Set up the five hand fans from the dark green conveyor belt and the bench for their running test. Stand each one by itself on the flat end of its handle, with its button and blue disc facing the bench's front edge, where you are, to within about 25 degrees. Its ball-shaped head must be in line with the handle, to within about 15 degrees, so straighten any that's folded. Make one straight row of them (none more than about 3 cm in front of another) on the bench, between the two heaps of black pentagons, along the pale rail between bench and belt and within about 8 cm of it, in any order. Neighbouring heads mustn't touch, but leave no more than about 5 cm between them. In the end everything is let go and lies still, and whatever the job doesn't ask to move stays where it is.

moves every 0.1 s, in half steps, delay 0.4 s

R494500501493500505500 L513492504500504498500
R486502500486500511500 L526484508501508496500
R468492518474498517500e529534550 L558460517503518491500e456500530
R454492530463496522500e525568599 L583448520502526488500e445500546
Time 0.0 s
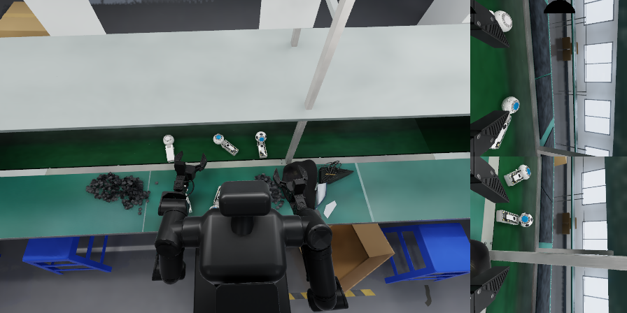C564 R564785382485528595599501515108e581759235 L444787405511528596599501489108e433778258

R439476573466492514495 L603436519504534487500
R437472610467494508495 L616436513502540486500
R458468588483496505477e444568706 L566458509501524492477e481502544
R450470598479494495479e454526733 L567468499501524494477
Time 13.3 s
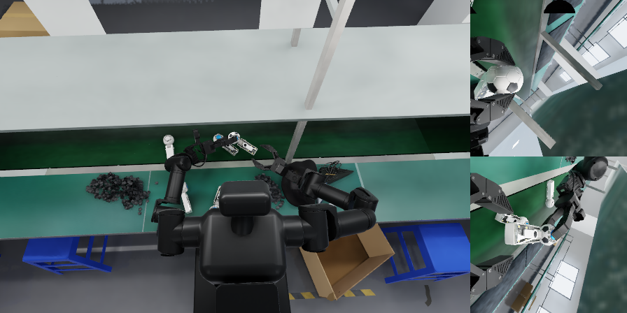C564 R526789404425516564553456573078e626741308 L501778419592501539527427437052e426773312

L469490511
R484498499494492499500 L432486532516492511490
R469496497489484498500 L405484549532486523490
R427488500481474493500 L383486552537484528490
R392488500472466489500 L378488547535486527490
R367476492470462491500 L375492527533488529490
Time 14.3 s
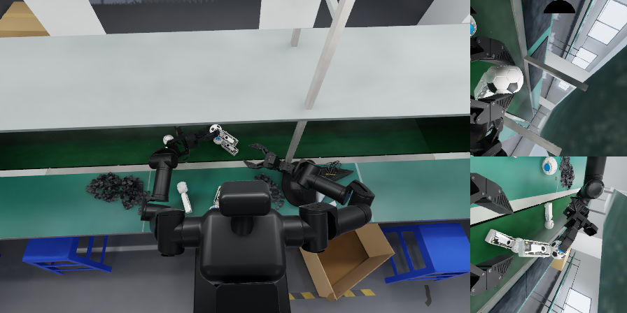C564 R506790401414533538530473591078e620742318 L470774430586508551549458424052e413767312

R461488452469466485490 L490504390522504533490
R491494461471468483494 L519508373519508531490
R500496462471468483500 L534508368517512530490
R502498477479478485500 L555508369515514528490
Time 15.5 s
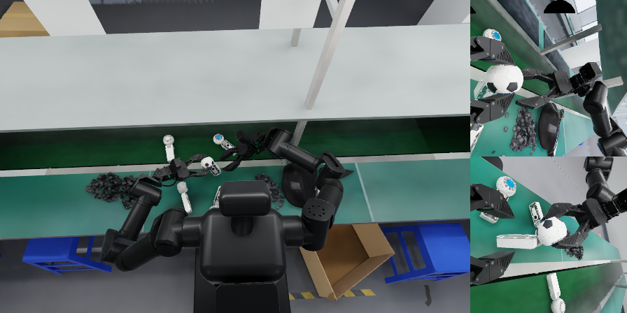C564 R482788381422556470477519595062e597739343 L469775377581537545538526411052e390755269

hold
hold
R493506495
R485512492500498502500
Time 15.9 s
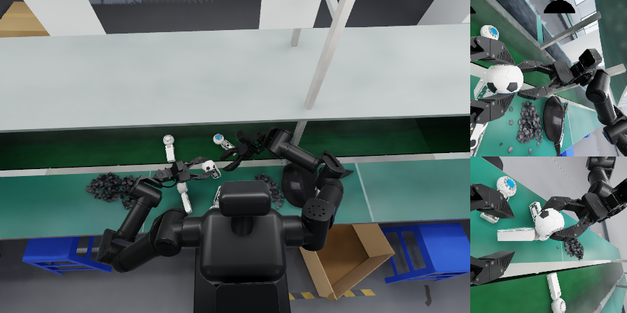C564 R482788382423556470477519595062e597739344 L469776376581539544535528411052e389753268

R466526481
R454536477500496502500
R449538474
R452534478
R465526484500500500460
R478516488500500500460
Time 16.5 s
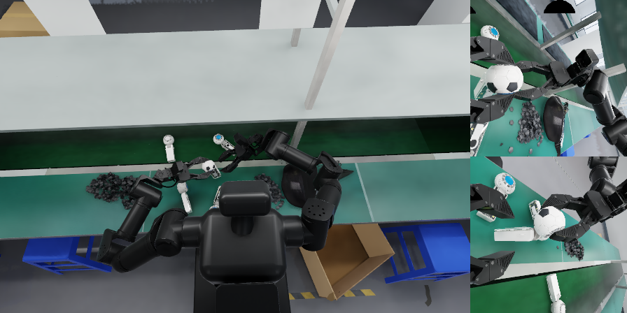C564 R475793379423556470476518595062e593742344 L469776376581539544535528411052e389753268

R489508496500500500460
R495504497498500500466
R497502494498498500470
R497502494498498500470
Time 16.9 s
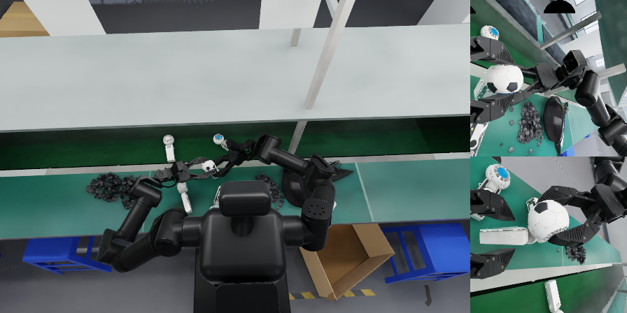C564 R469798376423556470476518595034e589744344 L469776376581539544534528411052e388753268

R497502494498500500470
R497502494
R499502494
R499502496
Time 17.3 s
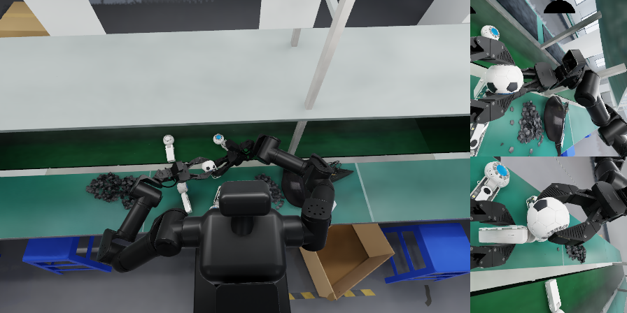C564 R469798377423556470476518595031e588745344 L469776376581539544535528411052e388753269

R499500496
R499500496
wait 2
R498502500509496503490 L499496504493502497490
R497502505517494505490 L497496507485504494490
R497502507521494507490 L497496509479506493490
R497502509524494508490 L497498509476506492490
R497502509524494508490 L499498508479506493490
R499502506519494507490 L499498508481506493490
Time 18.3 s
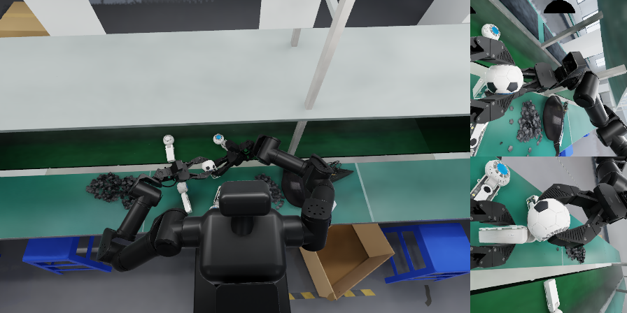C564 R468798377422556472474512596031e589745344 L469776376582540541534523409052e388753271

R499500504511496502490 L499498504489504496490
hold
hold
hold
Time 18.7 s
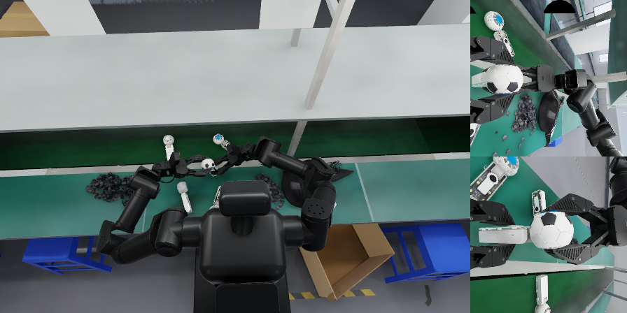C564 R468798379420556478470495595031e590746342 L468776378586541531531506405052e386752277

hold
L502500500500500500531
L502500500500500500531
L500500500500500502528
R502492510 L498506500498500502513
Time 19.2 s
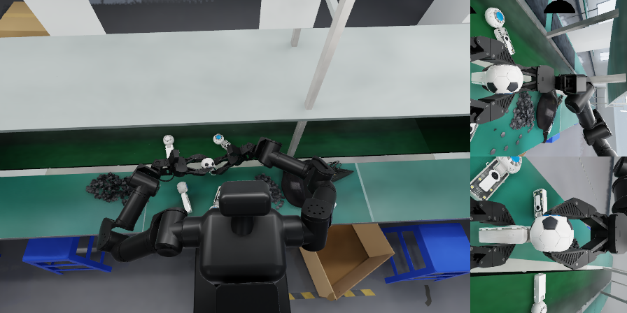C564 R468798379420556478469494595031e590746342 L468775378586541530531505405052e386752279

R502492510 L498506500
R501496508 L498506498
R501496504 L498506498
hold
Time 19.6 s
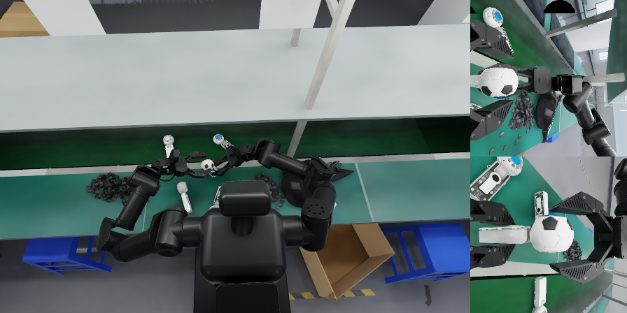C564 R468799378421556476468495595031e590746342 L469774378586541530530505405082e386752279

L485494494
L472486491
L440470480
L414458470
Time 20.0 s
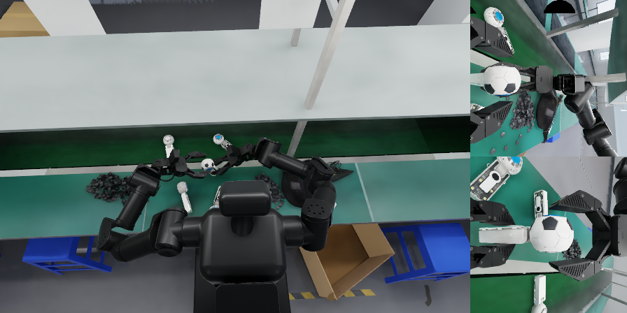C564 R468799379420556477469494595031e590746342 L469775378586541530530505405082e386751278

R486500502499506506490 L415464478492496489500
R474500502496512511490 L431474485483496481500
R445504499489518518490 L454490514478496475500
R420506505488524522490 L471496543477496473500
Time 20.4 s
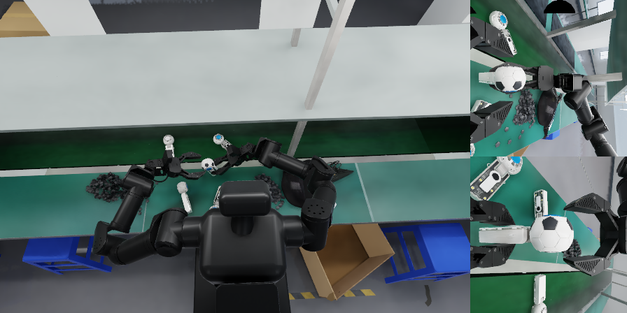C564 R467798379420555478470494595031e590747342 L456769373587540528530503405082e384748275

R425528501487522520490 L484500584476500476500
R443546498489518518490 L487500616476502476500
R469548497492512512490 L491498615478502477500
R485538494493506505490 L497498604480500479500
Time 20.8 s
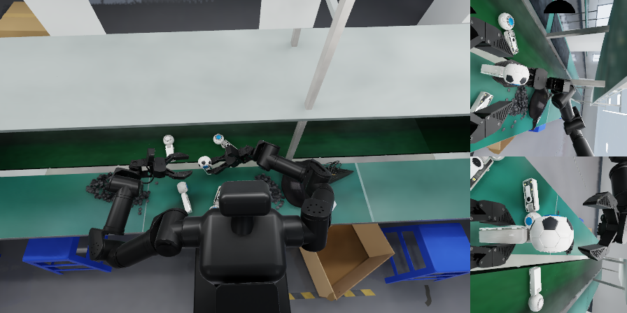C564 R458798381412545487483495598031e586752339 L448766375592530525530485406082e384748278

R494520499 L500498573485500486500
R498508498 L500496547490500490500
L500498522495500495500
L503500508
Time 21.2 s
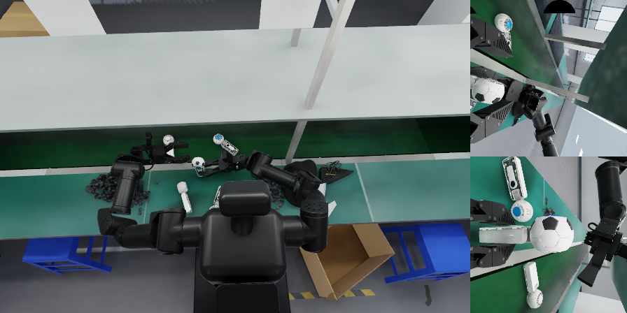C564 R450806381407536493492500600031e579759335 L446767398597517519524463410082e388751299

hold
hold
hold
R498508500502500500506
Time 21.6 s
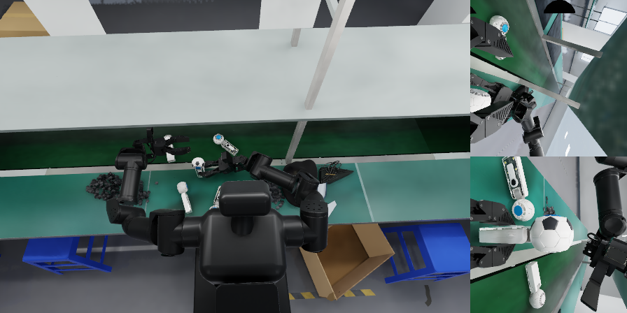C564 R450806381407536493493501600031e578760334 L445767402597515519523459412082e391752307

R498516500
R500524500
R502526498
R502520498
R502516498
R502512498
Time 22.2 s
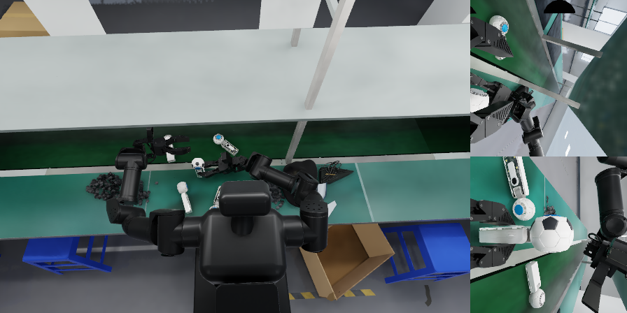C564 R449808382407536494493499600031e577760334 L446767402597515519523459412082e392752307

R500510498
R500508498
R499504496
R501504496
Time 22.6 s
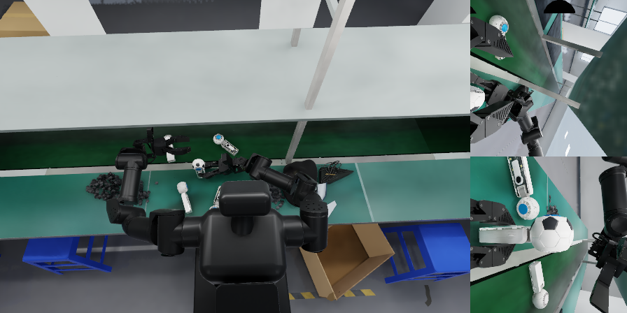C564 R449811382407536494493500600031e576761334 L446767402597515519523459412082e392752307

R502504498
R502504498
hold
hold
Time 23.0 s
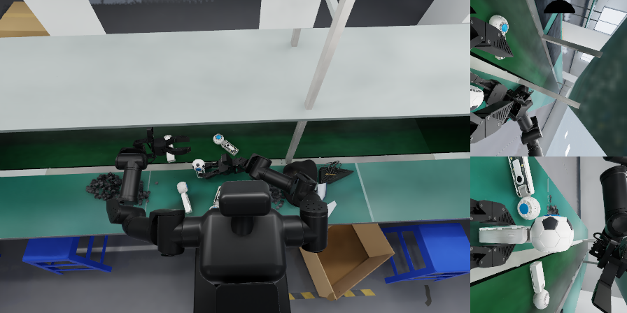C564 R449812381407536493493500600031e576761334 L446767402597515519523459412082e392752307

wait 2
R500502500500500500517 L508508511500494502500
R500500500500500500517 L516516522499488504500
R516490501500500498514 L527532542497474509500
R531478501500500498506 L533546561496458515500
R552456507 L522556559495450517500
R566442509 L505558554495446521500
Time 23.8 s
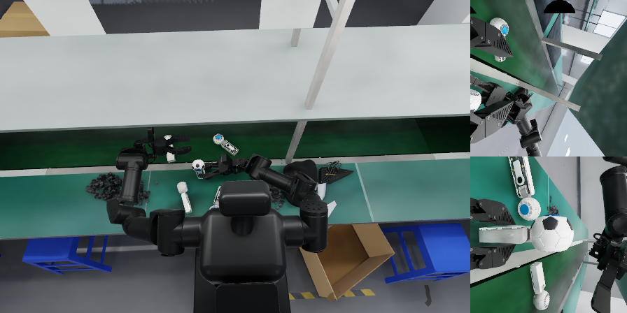C564 R450811381407536493492500600044e578761333 L448770406595518527532459414082e393754305

R557452511 L479558542494444523500
R537468506 L460556529493444521500
R514486500 L436558515492442524500
R504494501 L423558501492444524500
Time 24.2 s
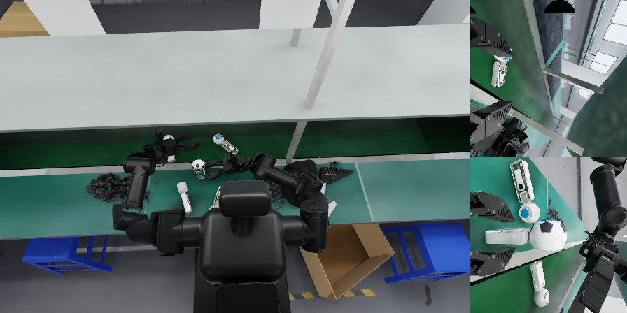C564 R460803382407537493493500600048e586758333 L449782420574533559568464436082e396760298

L406552483492446524500
L396552471490446524500
L395544457492448524500
L398538450492454524500
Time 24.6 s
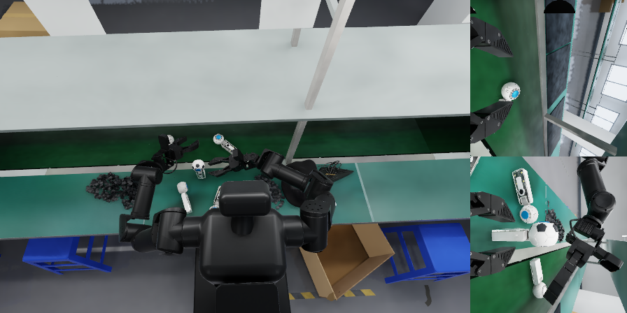C564 R463801382407537493493500600048e591756333 L434794423535547581593476473082e401767287

L416530449491464520500
L430518457494470515500e529514467
L454510469497480509500e525512478
L472506480497488505500
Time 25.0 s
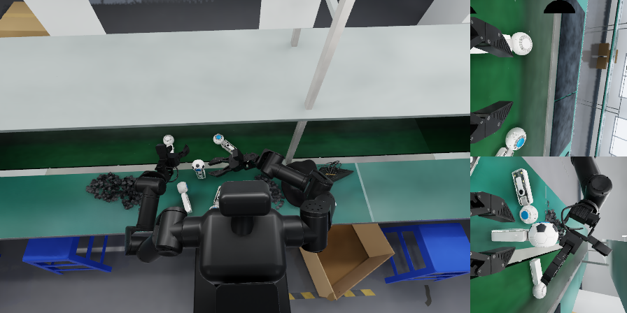C564 R463801382407537493493500600048e591756333 L415803416499555584599491507082e406771278

L485500492499494504500
L496498499
hold
hold
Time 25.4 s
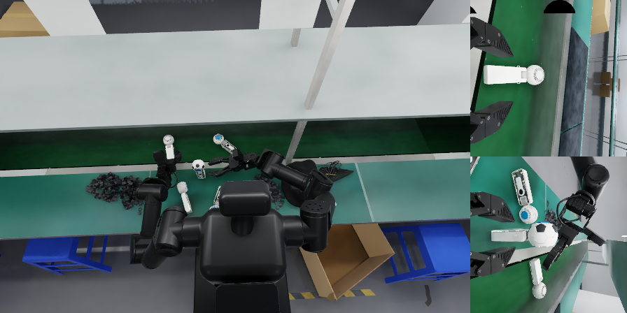C564 R463801382407537493492500600048e591756333 L405806409482557580597499523082e410773272

hold
L497510509
L496520515
L494542527
L492554538
L492562538
